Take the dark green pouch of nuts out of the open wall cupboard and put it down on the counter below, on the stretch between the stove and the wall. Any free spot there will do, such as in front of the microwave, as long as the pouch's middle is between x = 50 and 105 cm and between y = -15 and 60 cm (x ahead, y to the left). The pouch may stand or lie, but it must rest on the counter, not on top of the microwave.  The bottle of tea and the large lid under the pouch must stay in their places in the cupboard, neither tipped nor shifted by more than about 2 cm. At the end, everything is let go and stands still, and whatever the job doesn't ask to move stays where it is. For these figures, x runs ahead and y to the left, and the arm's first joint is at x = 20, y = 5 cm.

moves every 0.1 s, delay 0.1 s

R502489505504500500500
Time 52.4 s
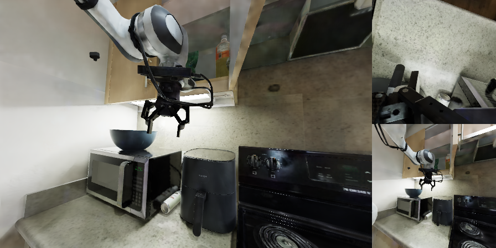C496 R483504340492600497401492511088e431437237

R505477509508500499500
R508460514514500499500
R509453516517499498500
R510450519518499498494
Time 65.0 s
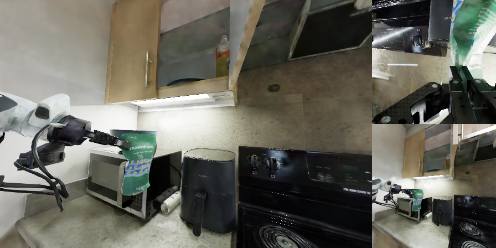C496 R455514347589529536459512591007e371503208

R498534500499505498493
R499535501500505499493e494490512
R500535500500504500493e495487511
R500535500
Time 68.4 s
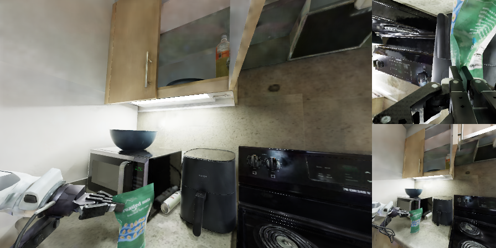C496 R454558347592527530466513593007e363502220

R500510500
R500500500
R500500500500500500494
hold
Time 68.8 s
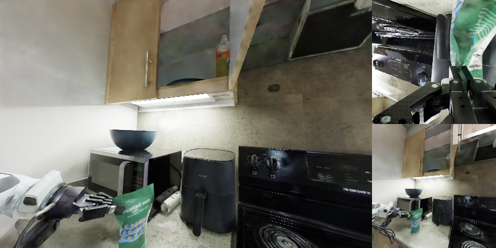C496 R454559347592527530466513593007e363502220

R500502499
hold
R500500500500500500540
R500500500500500500540
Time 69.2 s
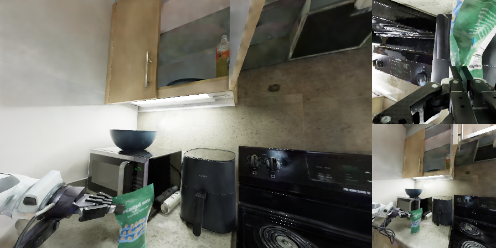C496 R454559347592527530466513593009e363502220

R497498499500500500540
R495497498500500500540
R487492495500500500540
R481488493500500500540
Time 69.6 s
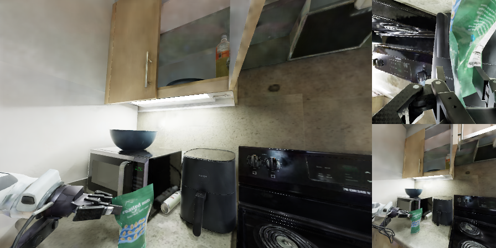C496 R451557346592526530466513593051e366502216

R474484491500500500540
R473482490500500500532
R479485492499500500523
R485489495499501500514
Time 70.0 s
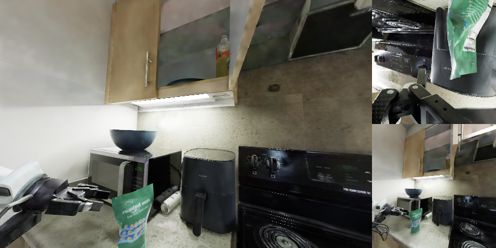C496 R441550342592526530465513593086e370501209

R495496498500501500505
hold
hold
hold
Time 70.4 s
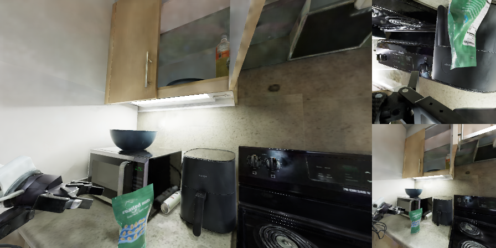C496 R440549342592526530466513593088e372500207

hold
hold
hold
hold
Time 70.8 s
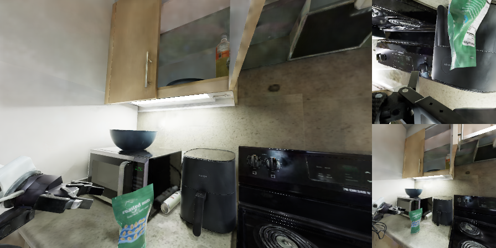C496 R440549342592526530466513593088e372500207

hold
hold
hold
hold
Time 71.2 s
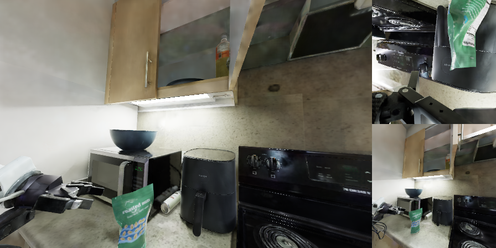C496 R440549342592526530466513593088e372500207

hold
hold
hold
hold
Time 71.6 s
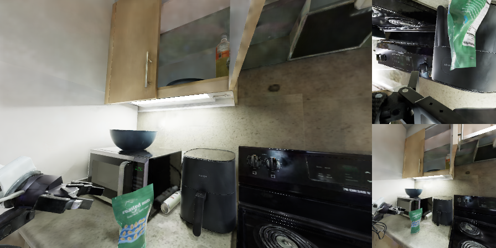C496 R440550342592526530466513593088e372500207

done
